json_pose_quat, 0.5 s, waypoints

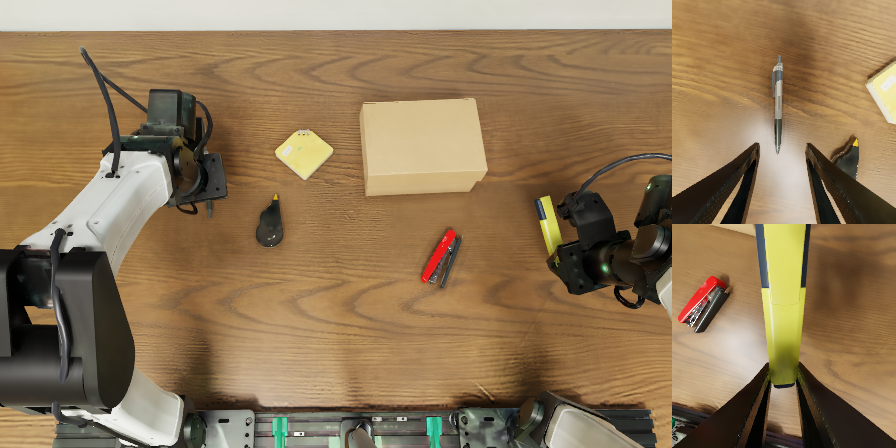R 244 -312 104, 26 14 -96, 28 -96 -6, 23. L 387 251 69, 30 3 -95, 16 -99 2, 47. Camera 66 34 789, 33 -1 -94, -1 -100 0
{"right": {"position": [0.244, -0.312, 0.104], "rotation": [0.050, -0.980, -0.138, -0.137], "gripper": 0.023}, "left": {"position": [0.387, 0.251, 0.069], "rotation": [0.003, -0.985, -0.081, -0.150], "gripper": 0.047}}

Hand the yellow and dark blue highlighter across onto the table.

{"right": {"position": [0.236, -0.357, 0.052], "rotation": [0.006, -1.000, -0.008, -0.003], "gripper": 0.000}, "left": {"position": [0.382, 0.254, 0.065], "rotation": [0.012, -0.986, -0.079, -0.144], "gripper": 0.046}}
